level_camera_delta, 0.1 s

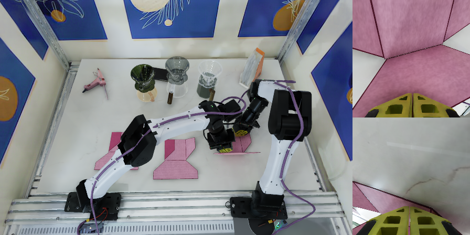R 261 837 416, -38 85 -37, 92 38 -7, 0. L 198 784 321, 43 87 -24, 90 -43 3, 0. Camera 851, -1 86 52, 100 1 0

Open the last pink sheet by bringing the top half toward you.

R499513499502499500500 L504515483513492503500
